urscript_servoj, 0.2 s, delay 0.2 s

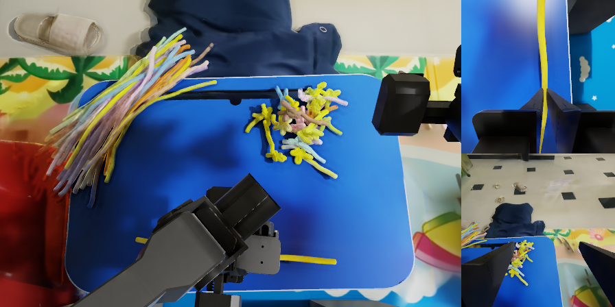R joints -1 70 73 -44 -1 0, 352 -235 283, 76 0 -65, -1 -100 -2, 86. L joints -49 85 51 -48 10 44, 156 7 59, -3 -23 -97, -100 8 2, 2. Camera 140 6 716, 27 1 -96, 1 -100 -1
servoj([-0.0162, 1.2162, 1.2818, -0.7702, -0.0146, 0.0084]) # right
rq_move(0) # right
servoj([-0.8543, 1.4854, 0.8979, -0.8309, 0.1707, 0.7758]) # left
rq_move(248) # left

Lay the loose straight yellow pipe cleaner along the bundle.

servoj([-0.4950, 1.7018, 1.1902, -0.8973, 0.1627, 0.7361]) # left
rq_move(255) # left
